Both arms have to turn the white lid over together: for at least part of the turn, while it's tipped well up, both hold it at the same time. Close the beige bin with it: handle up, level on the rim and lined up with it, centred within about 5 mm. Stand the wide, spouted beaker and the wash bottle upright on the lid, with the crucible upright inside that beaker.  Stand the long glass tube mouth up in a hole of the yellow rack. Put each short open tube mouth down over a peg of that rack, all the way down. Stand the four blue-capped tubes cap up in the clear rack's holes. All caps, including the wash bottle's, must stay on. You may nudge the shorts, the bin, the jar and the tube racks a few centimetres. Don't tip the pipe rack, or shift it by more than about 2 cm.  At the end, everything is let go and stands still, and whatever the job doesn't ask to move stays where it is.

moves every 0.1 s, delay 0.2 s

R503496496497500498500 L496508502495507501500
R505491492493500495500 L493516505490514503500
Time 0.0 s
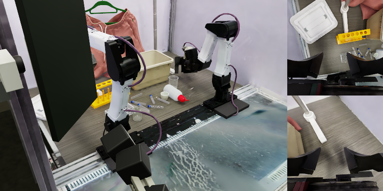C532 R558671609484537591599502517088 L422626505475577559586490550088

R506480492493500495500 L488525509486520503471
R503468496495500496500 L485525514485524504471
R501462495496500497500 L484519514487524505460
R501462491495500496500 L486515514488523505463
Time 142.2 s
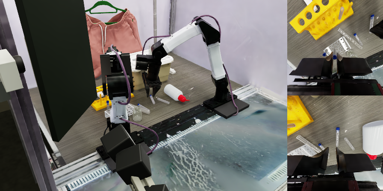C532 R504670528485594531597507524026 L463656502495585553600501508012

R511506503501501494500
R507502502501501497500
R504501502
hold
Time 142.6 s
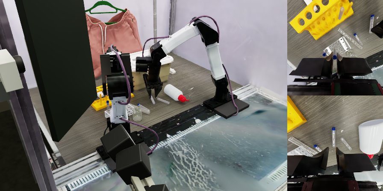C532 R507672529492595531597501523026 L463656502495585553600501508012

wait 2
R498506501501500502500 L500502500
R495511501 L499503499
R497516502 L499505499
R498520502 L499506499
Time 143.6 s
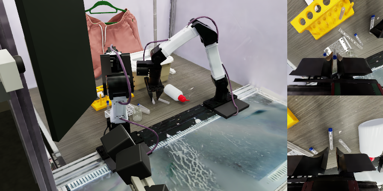C532 R509677529494595531597499522026 L462656503494585553600501509012

R496506501 L501514498
R496506501 L501513498
R497507501 L501516500501501500490
R498507501 L501518500
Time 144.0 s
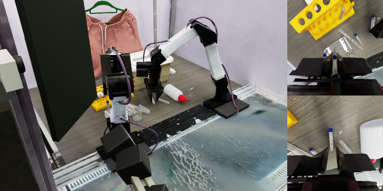C532 R509678529494595531597499522026 L462657503494585553600501509012

R499507502 L501518500
R499507502 L501518498
R499506501 L502520495
R499506501 L502523491496501499490
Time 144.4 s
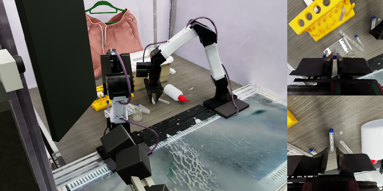C532 R508679529494595531597499522026 L462658504494583556600501509012

R500506501 L503526488494501499490
R500506501 L503527486493501499490
R500506501 L504527485492501499490
R499505501 L503520488494501499490
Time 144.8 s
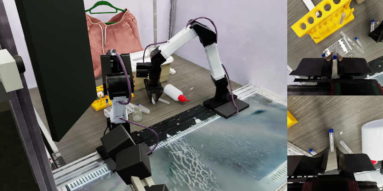C532 R508679529494595531597499522026 L461659505494581558600501509012

R498505501 L502510493
R499504501 L502508494
R499502501 L502508494
L502507495
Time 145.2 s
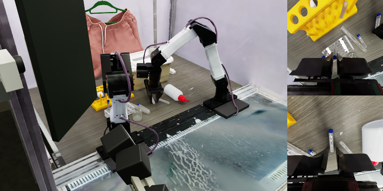C532 R508680529493595532597499522026 L462663503494584554600501509012

L502504497
hold
hold
hold
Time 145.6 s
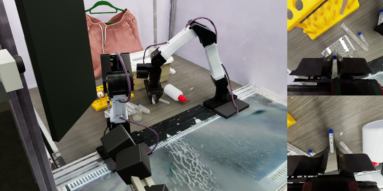C532 R508680529493595532597499522026 L462665501495585552600501509012

R499500501500500500493 L501499501501501500514
R499501501500500500493 L501499501500501500513
R499501501500500500486 L501499501500501500512
R499501500500500500488
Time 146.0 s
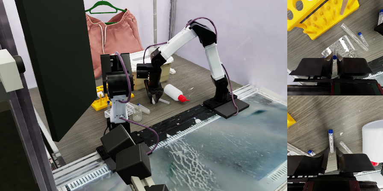C532 R509680530493595532597499522023 L462665501495585552600501509018

R499501499499500500489
R498501499499500501494
R498501499499500501495
R498501499499500501495
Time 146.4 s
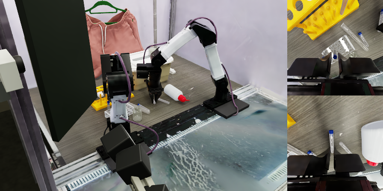C532 R509680530494594533597499522012 L462665501495585552600501509024

R498501498
R498501499
R498501499 L500493496499500500500
R498500499 L501487492497500499500
R502492499499500499490 L501480491
R505484499499500498490 L501473493
R503476499 L501472493
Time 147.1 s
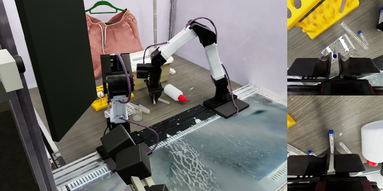C532 R509680530494594533597499522011 L462665500495586551600500508024

R501467499499500499490 L501474491
R499465499 L507479491494496494500
R499466499500500501490 L513483491490493487500
R500465494506494502490 L517486492487491483500
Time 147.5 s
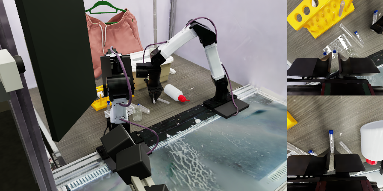C532 R507678530493594533597499522011 L463656500496586551600500508024

R498462489512489503490 L519489492484489481500
R493457481517484505490 L518490491484488481508
R489454472519479505490 L517488492484488481508
R490454471520478505490 L516487492484488481506
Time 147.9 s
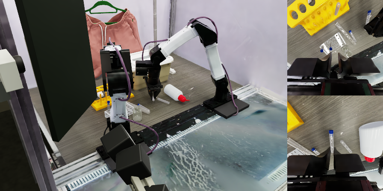C532 R507675529491592537597499525011 L467652500504590543598489513025

R491454475520478505490 L516486492484488480500
R493455478520479504490 L517486491484488480500
R492455478520479504490 L518486491484488480500
R491454477521479504490 L519485490483488480500
